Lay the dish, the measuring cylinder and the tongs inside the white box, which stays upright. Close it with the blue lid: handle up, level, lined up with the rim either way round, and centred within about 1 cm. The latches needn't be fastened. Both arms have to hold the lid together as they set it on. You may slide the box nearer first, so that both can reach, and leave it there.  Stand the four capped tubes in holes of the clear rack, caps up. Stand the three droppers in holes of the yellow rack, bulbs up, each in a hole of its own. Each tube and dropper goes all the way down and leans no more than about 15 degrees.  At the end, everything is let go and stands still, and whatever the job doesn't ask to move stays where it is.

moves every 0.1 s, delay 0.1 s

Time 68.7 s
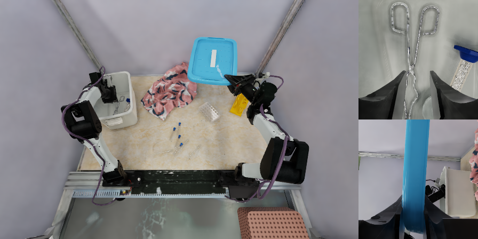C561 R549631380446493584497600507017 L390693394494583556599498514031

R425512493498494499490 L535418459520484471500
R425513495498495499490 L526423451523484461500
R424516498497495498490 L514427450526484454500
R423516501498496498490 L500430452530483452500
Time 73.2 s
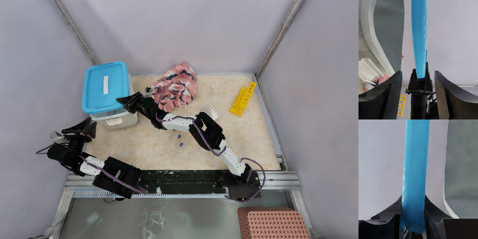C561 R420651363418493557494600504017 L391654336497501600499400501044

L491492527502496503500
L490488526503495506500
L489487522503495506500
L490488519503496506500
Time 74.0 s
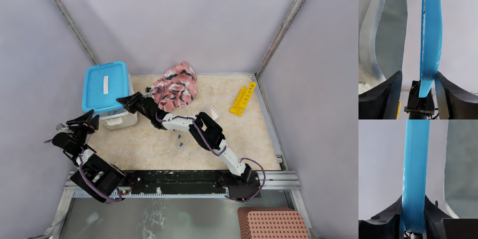C561 R420651363418493557494600504017 L389656347496503600495400502044

L496489504503498505500
L497490503503499505500
L497490503502499505500
L498490503502499505500
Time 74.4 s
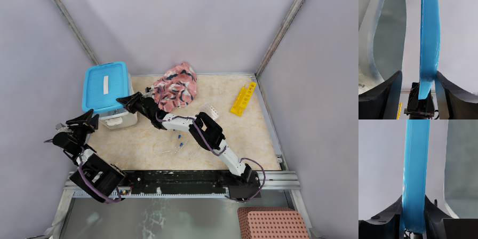C561 R420651363418493557494600504017 L389655348494502600496400502044

L498491503502500504500
L499494502501500503500
L500497500
hold
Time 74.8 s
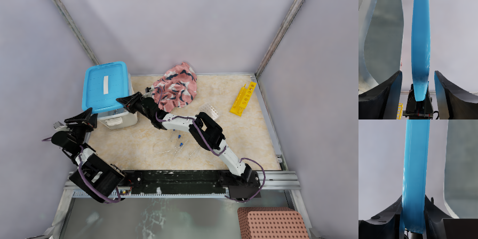C561 R420651363418493557494600504017 L388653348494500600499400500044

hold
L500500500500500500460
L500500500500500500460
L500500500500500500469
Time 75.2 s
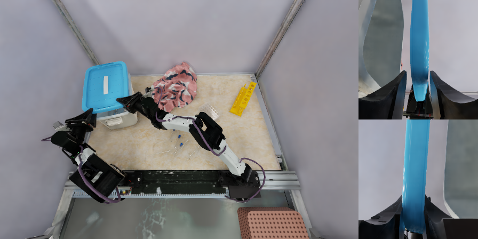C561 R420651363418493557494600504017 L388653348494500600500400500025

L501501500500500500481
L501501500500500500481
L501501500500500500481
R501498499
R501499499 L501501499
R502499498 L502502498
R502501497 L502503497
R503503496 L503505496
R504506496499500501490 L504508496499501500490
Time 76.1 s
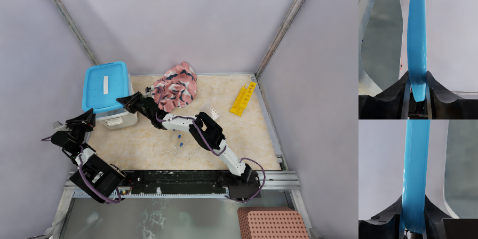C561 R420651363418492557494600505017 L388652348494499600500400499019

R504509496 L504511496
R504512496498500500490 L504514495497501500490
R503515496497500498490 L503517496496501499490
R502517497496500497490 L503519496496501498490
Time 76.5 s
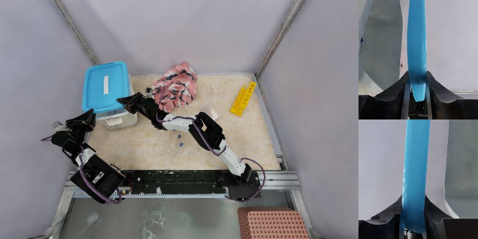C561 R420652363419491557493600504017 L389652348494499600502400499019

R502519497495500496490 L503521497496501498490
R502521497494500495490 L503523497495501498490
R502523497493500494490 L503525497495501498490
R502524497492500494490 L502525497495501498490
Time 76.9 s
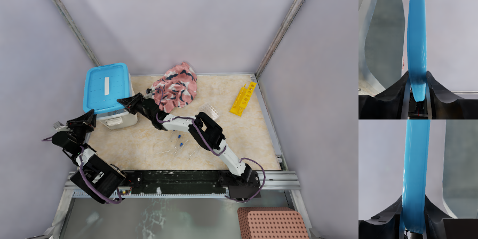C561 R421653363418493557493600503017 L389654348494501600501400501019

R502524496492500494490 L502525496495501499490
R502524496492500493490 L503524495495501499490
R502522495493500494490 L503522495495500500490
R502522494493500493490 L504521494496501500490
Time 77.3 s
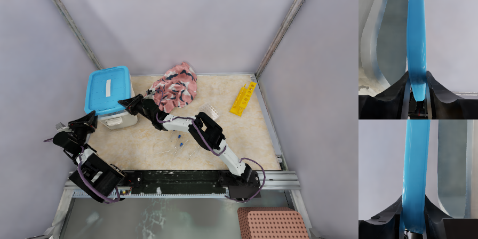C561 R421656363418497558496600499017 L389657348494503600499400503019

R502520494494500494490 L504519494496501500490
R502518494494500494490 L504517494497501501490
R502516494495500494490 L503515495497501501490
R502515494496500495490 L503514495
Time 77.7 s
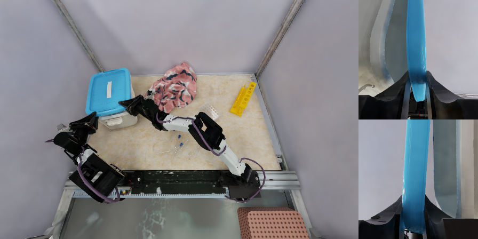C561 R421658363418500558497600497017 L389659348494505600498400505019

R502514494496500495490 L503513495
R502513494496500495490 L503512495
R502511495497500496490 L503510496
R502507496498500496490 L502507497
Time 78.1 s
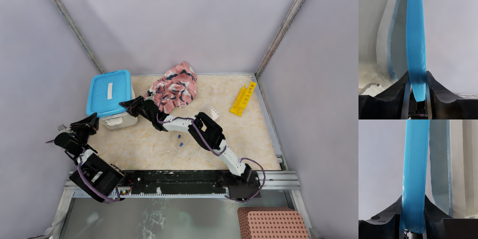C561 R421660362418502558498600495017 L389660347494506600499400506019

R501506497498500497490 L502507498
R501504498498500497490 L501506499
R500503499 L501505499
R500502499 L500505499
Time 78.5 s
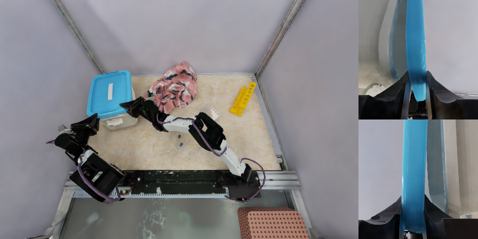C561 R421661361418504558501600493017 L390661347494506600500400506019

R500502499 L500504500
R500502499 L500504500
R500502500 L500504500
R500502500 L500504500
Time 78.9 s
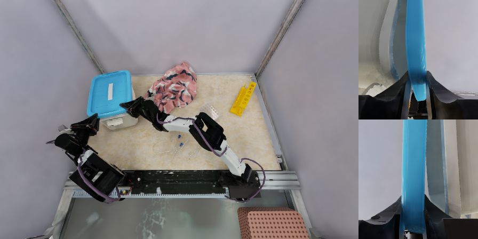C561 R421661361419505558502600493017 L390661347495506600501400506019

R500502499 L500504500
L500503500
L500503500
L500503500
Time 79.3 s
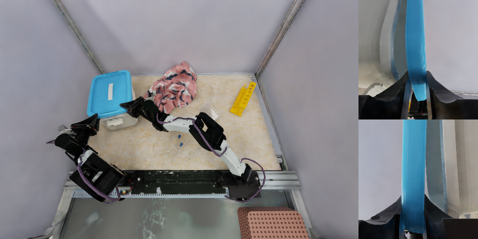C561 R421661361419505558502600493017 L390661347495506600501400506019

L500503500
L500503500
L500502500
L500502500
L500502500
L500502500
L500502500
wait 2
R501498499500500501514 L500500500499500498514
R503496497500500501509 L500497500499500498510
R513494490500500501508 L500496500500500498509
R521489484503500501500 L499487500
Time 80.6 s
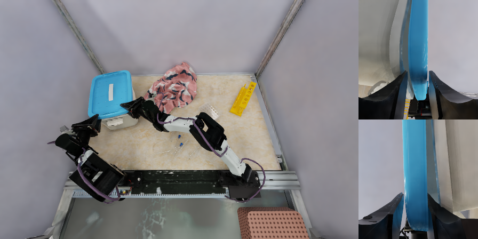C561 R423662361419508558503599490026 L390664346495509599500400509028

R529487478504500502500 L499487498
R532483475506500504500 L498487496
R534493475505500500500 L499487489
R534506476502499496500 L500486483503500500500
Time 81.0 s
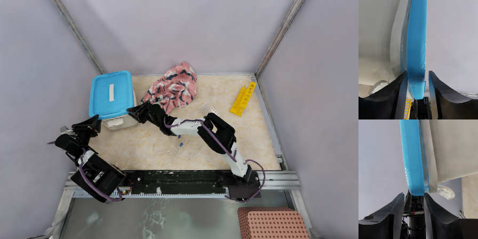C561 R433663353419514557507599486025 L390664345496510599499400510028

R540526480496497484500 L501486476
R545543483490494473500 L502483473503501501500
R552553485484491465500 L502477474505502504500
R558559484480488460500 L504477475505503505500
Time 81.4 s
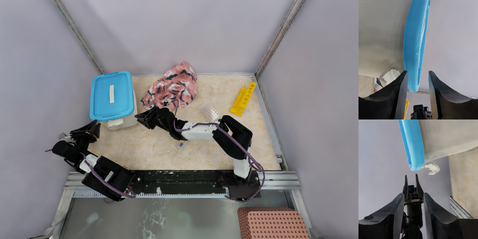C561 R445665344420527553518596479025 L389665338492512599495401512028

R564564485477487457500 L505480482505504505500
R566568479475485454500 L506482488504505504500
R565564475474483454500 L506483494504505504500
R564554474474481456500 L504483497504504505500
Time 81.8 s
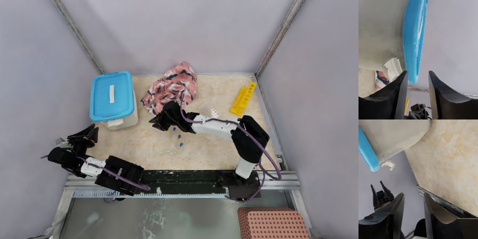C561 R463675341432563537551577462025 L390664332493511599494401511028

R564548477474481458500 L502481499504502506500
R564549480473481459500 L500481500504501507500
R558557485473482460500 L500481500504501507500
R555561487474482461500 L499481501504501507500
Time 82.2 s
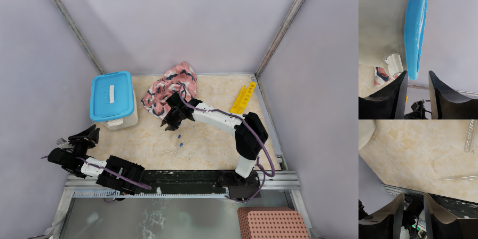C561 R478681338454587516576548456025 L391664332494511599494401511028

R548556489477483466500 L498482501504501506500
R544548490480484471500 L497484501503500506500
R537537491484487478500 L497486501503500505500
R531531493487489482500 L497488501502500504500
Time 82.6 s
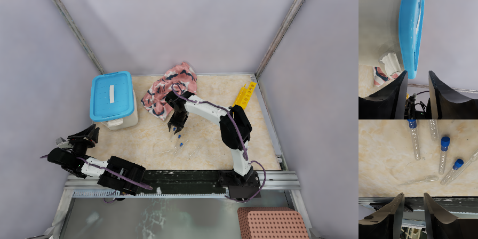C561 R488692336479598494590517459025 L391663331495509599496401509028

R524525496490492487500 L497490501502500504500
R517522499493493490500 L497493501
R513521501495495492500 L498498500
R511521502496495493500
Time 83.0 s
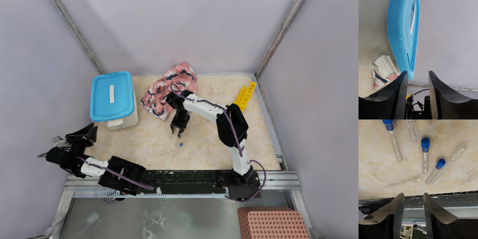C561 R492693334486598488592508462025 L391659332495507600501400507028

R510521503496495493500
R509521503496495494500
R508520503496496494500
R507516501497498496500
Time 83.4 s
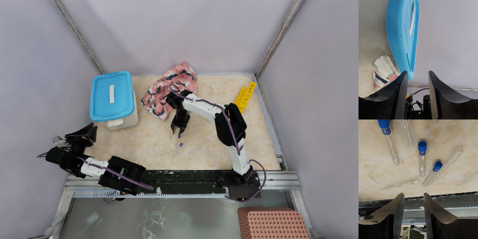C561 R493695335490598486593505464025 L391659332495507600501400507028

R504509500498499497500
R501502499
hold
hold
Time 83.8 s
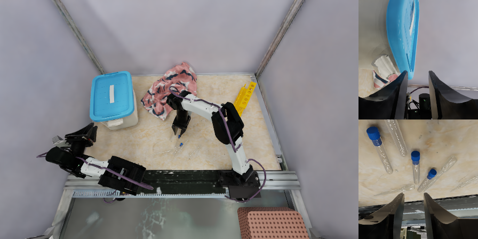C561 R495699335493598484594501466025 L391659332495507600501400507028

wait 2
R498507500500500501506
R498513499500499501506
R498526497500498501505
R499538493499497500500
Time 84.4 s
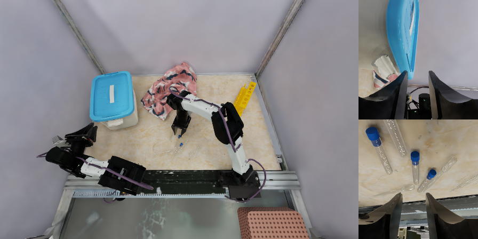C561 R495699335493598484594501466031 L391659332495507600501400507028

R499541493
R497536495
R495525497502499502500
R494516498502499503500
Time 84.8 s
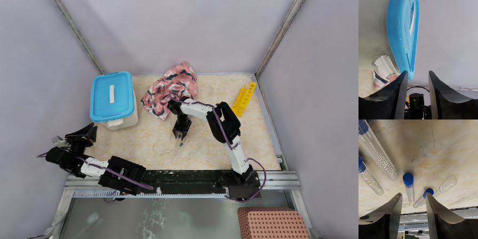C561 R496710333496598481594498466031 L391659332495507600501400507028

R495511498502499503500
R495509497
R497508495
R497506495
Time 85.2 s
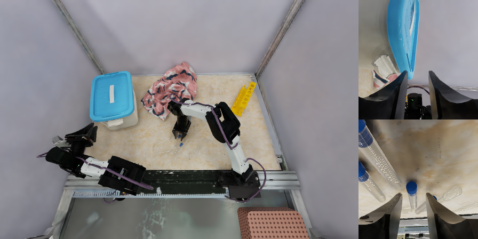C561 R496712334494598483594500466031 L391659332495507600500400507028

R498506494
R498505494
R498505494
R498504495
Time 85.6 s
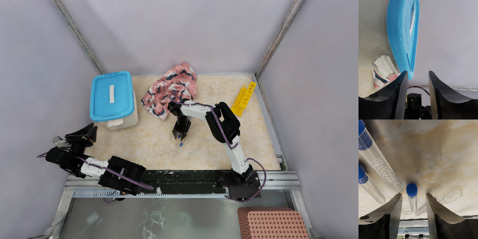C561 R496713334494598483594500467031 L391659332495507600500400507028

R497501497
R498500499
R498500499
R498500500
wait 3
R499500500500500500468
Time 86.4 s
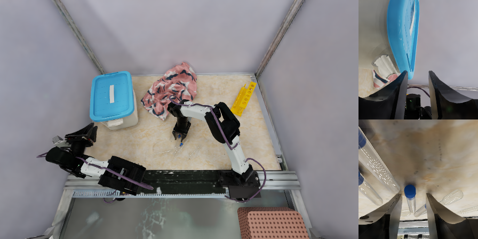C561 R496713333494598483594500467031 L391659332495507600500400507028

R499500500500500500468
R498500501501500500480
R499500501501500500490
R499500501500500500490
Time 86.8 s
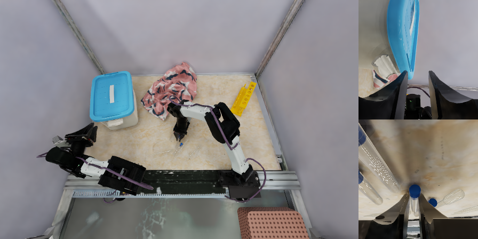C561 R495713332494598483595500468011 L391659332495507600500400507028

R499500501500500500490
R499496501
R499492501
R499482503502500500490
R499472505503500500490
R506465519516497502490
R513459534528494505490
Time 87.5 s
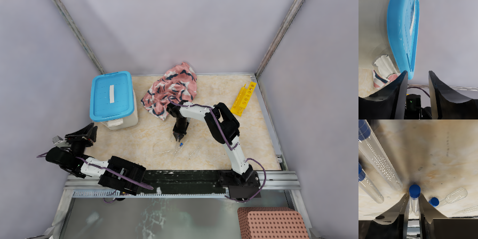C561 R494713332494598484595501469011 L391659332495507600501400507028

R526454540540490506490
R533453545547487506490
R537455549552485505490
R536455553555485505490
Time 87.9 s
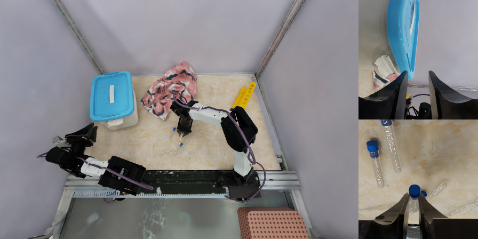C561 R501703337488598514597515481011 L391659332495507600501400507028

R538454556557486503490
R541448559559489502490
R542444559560492501490
R543440556560495500490
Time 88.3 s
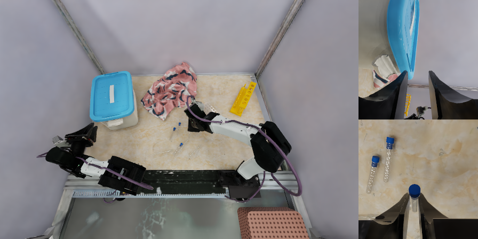C561 R514695345478581554597522506011 L391659332495507600501400507028

R544442549557497499490
R545443543553499499490
R542452536546500498490
R539458529539500497490
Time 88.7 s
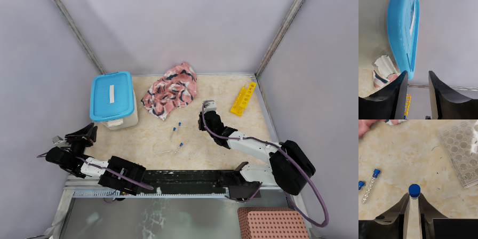C561 R528688353475550583597515521011 L391659332495507600501400507028

R530465524532499496490
R524469519527498496490
R514468516522497498490
R509469514519498499490
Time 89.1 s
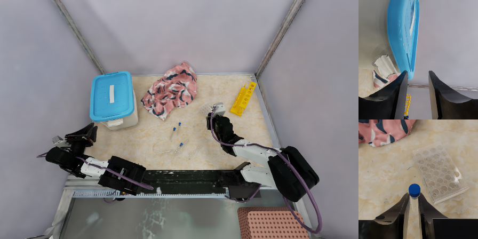C561 R538686357477530593597504523011 L391659332495507600501400507028

R504472512514498500490
R502477510511499501490
R502483508508500501490
R503486506506500501490
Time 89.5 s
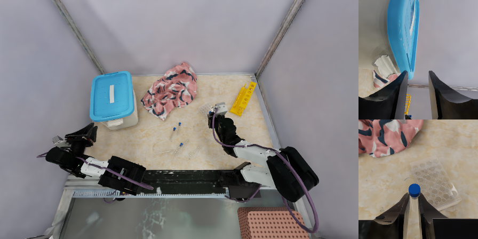C561 R539681359475521595597501525011 L391659332495507600501400507028

R503489506505500501490
R503490505504500501490
R503491505503500501490
R501494503
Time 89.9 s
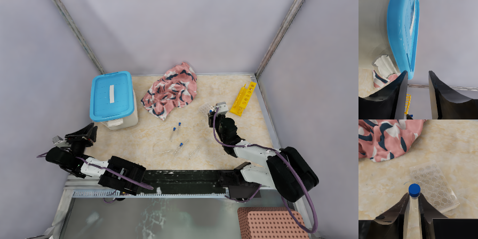C561 R539680360475518595597500525011 L391659332495507600501400507028

R500495502
R499496501
R500496501
R500496501
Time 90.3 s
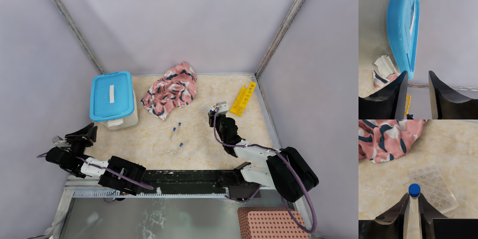C561 R540679360475518595597500526011 L391659332495507600501400507028

R500496501
R500496501
R500496501
R500497501
R500498501
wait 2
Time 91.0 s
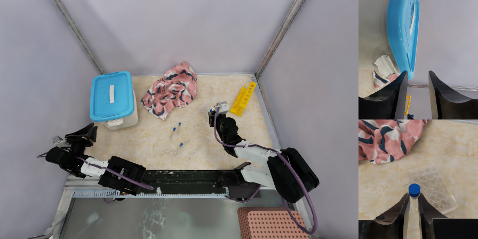C561 R540678360475517595597501526010 L391659332495507600501400507028

hold
hold
R500502500
R500502500
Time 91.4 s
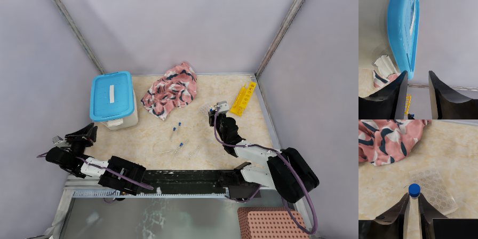C561 R539678361475516595597501526010 L391659332495507600501400507028

R500502500
R501503507
R502503513
R504504531
R504505545500500500490
R503502553
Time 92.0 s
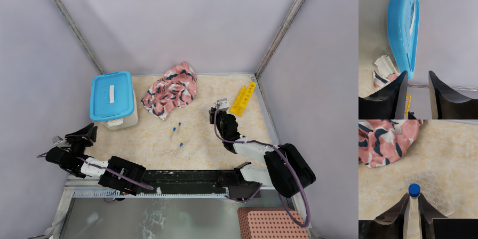C561 R542679366477519596597501523010 L391659332495507600501400507028

R501498552505497502490
R497496541506496502490
R496498533506496502490
R493504522505496501490
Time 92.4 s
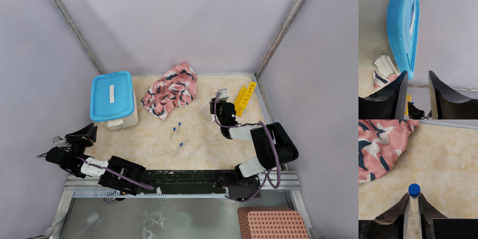C561 R544681382478519596598502522010 L391659332495507600501400507028

R493508516505496501490
R494511510504497500490
R495510506504498500490
R496504504504499500490
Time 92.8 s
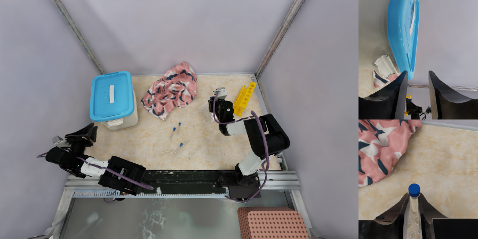C561 R543686386476519595597502524010 L391659332495507600501400507028

R497500503505499501490
R497498502504499501490
R498499501503499500490
R498501500
